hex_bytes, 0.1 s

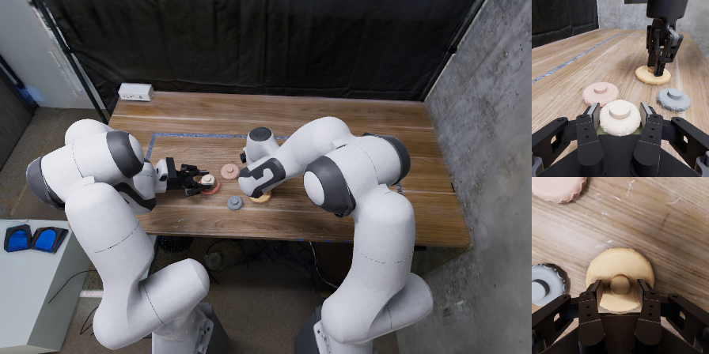R 2 1079 638, 1 100 0, 92 0 40, 44. L -205 1060 670, 89 36 27, 29 -1 -96, 50. Camera 1114, 2 84 54, 100 -2 0

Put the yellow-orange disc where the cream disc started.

7FA8027F8812803800F598118227F98008277FA28E
